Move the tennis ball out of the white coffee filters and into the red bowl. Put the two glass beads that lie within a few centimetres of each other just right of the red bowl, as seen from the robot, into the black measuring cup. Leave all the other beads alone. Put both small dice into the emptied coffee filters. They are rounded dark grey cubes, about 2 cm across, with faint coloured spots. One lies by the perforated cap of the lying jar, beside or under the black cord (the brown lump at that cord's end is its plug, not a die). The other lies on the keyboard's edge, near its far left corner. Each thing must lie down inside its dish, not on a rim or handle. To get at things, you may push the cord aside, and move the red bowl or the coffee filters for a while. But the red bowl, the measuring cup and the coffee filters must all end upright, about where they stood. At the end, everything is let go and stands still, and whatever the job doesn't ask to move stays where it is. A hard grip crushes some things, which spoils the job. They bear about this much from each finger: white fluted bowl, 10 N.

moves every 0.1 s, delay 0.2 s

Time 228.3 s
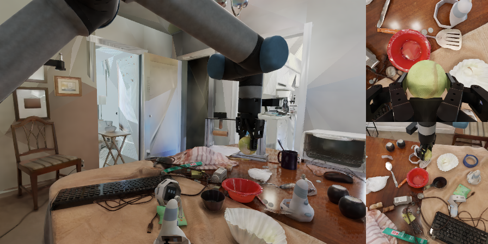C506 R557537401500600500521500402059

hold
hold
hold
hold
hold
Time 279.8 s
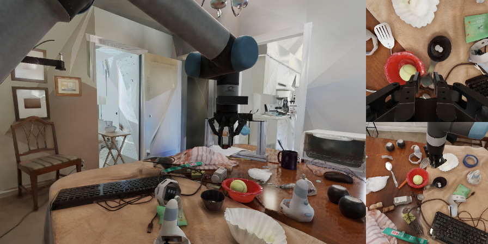C506 R539536405500600500400500500022

R504480473500489500490
R502489485500494500490
R501494493500497499490
R501497497
R500498499
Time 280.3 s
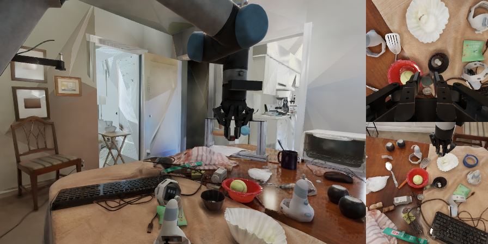C506 R541526391499600500402499482022

hold
hold
hold
hold
R503509497500499500490
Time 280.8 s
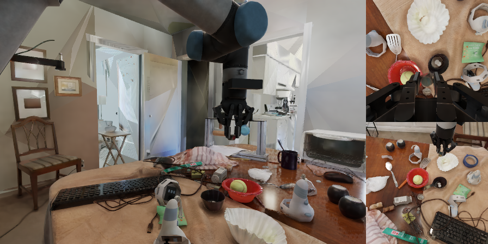C506 R541525391500600500402500481022

R509532488500497500490
R517564473500493501490
R521599456500490501490
R520626441500486501490
R514606450500489501490
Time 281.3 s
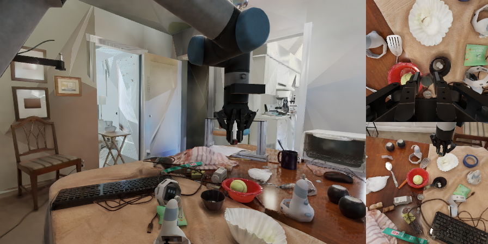C506 R543531388501600500402501478022

R507612443500488501490
R499610441500488501490
R493605442500488501490
R490587451500489501490
R491561465500492501490
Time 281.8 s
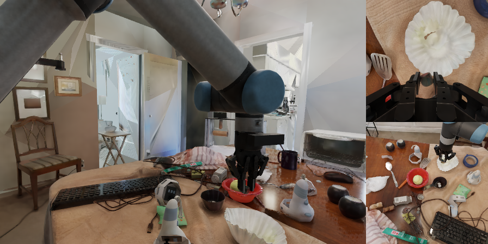C506 R548564372501600500406501466022

R493538479500495501490
R495522489
R497513495
R497508498
R498506499
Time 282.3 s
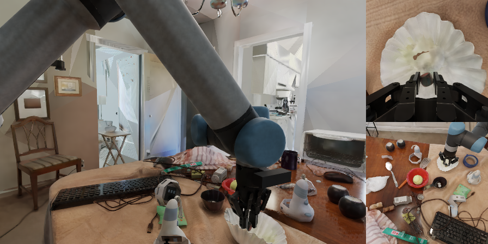C506 R546581362501600500409501459022

R498504499
R499503500
hold
hold
hold
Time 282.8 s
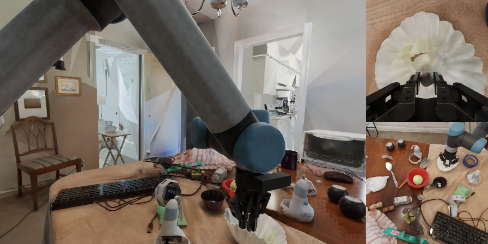C506 R546582361500600500409500459022

hold
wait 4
R500498500500500500514
R500498500500500500512
R500498500500500500512
R500498500500500500512
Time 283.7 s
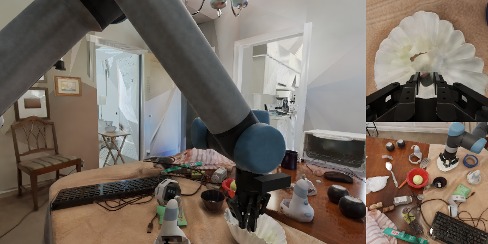C506 R546583361500600500409500459022

R501490501500500499512
R500481501
R496470507
R491462513
R484459523
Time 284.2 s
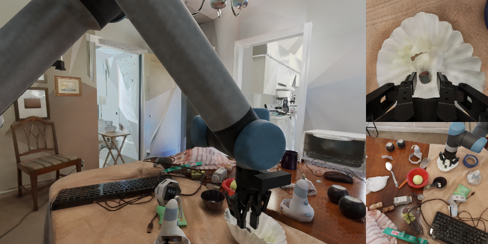C506 R546580361500600500409500459034

R477459531
R475462534
R474466535
R480476527
R485485518
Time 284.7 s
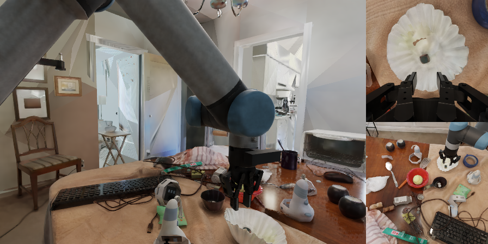C506 R542569368500600500409500459034

R491492510
R494497505
R496499502
R497500501
R498501500
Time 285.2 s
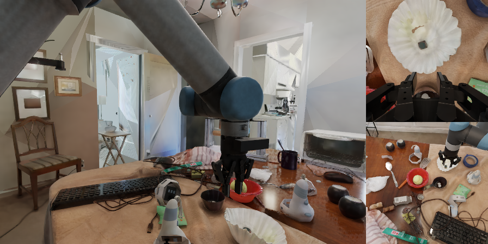C506 R538564373500600500409500459034

hold
hold
R497501511
R489503540
R474505583
R451509629
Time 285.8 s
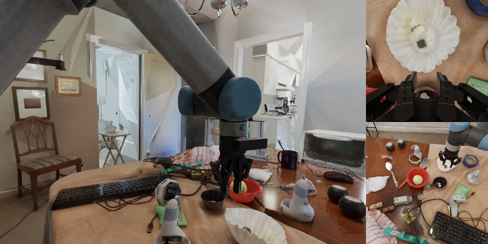C506 R537564374500600500409500459034

R456509614
R432512641
R445510606
R419513629
R435510598
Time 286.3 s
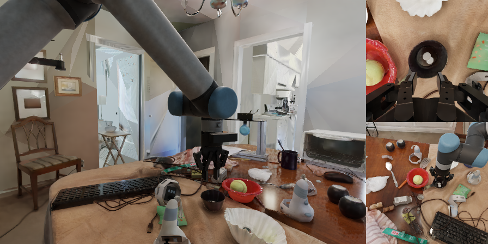C506 R525565406500600500409500459034

R410513617
R429511587
R409513598
R430510572
R421511573
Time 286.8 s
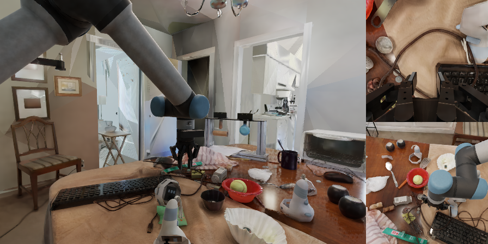C506 R502568438500600500409500459034

R432510560
R449508544
R467506528
R482505515
R492504508
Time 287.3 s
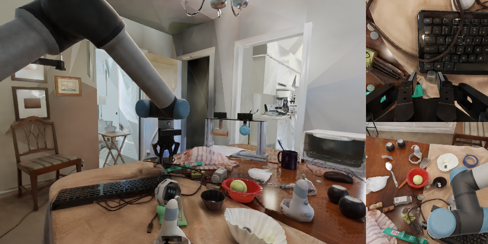C506 R482570457500600500409500459034

R497503503
R501502500
R503501498
R504500498
R504500498
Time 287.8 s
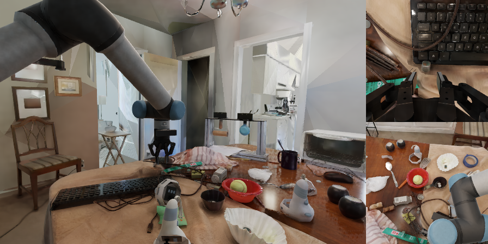C506 R476571462500600500409500459034

R504499498
R503499498
R502499499
hold
hold
hold
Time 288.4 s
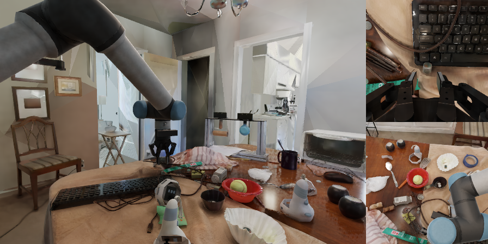C506 R477571461500600500409500459034

hold
R499503500
R499507499
R499510499
R500513499
R500515498
R500516498
R500514498
R500514499
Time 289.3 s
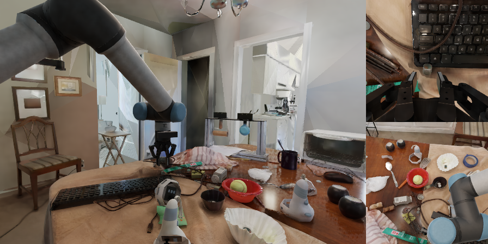C506 R477573461500600500409500459034

R500513499
R500513499
R500512499
R500511499
R500510499
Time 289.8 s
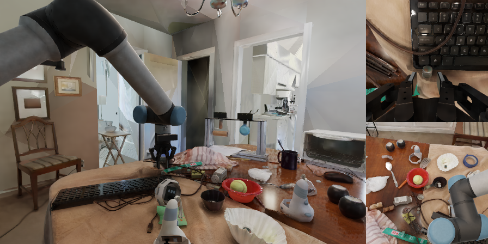C506 R477576461500600500409500459034

R500510499
R499509499
R499509499
R499508499
R500508500
